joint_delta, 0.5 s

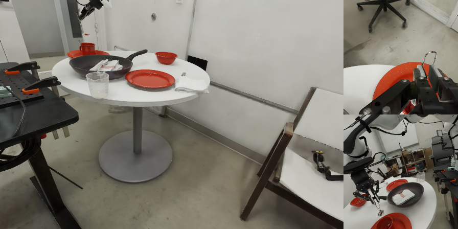R joints 24 51 -5 -68 43 94 52, 569 395 232, -51 51 -69, 71 71 0, 13. Camera 15 -763 336, 69 50 -52, 64 -76 11

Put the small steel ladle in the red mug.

R492583503574500506491487
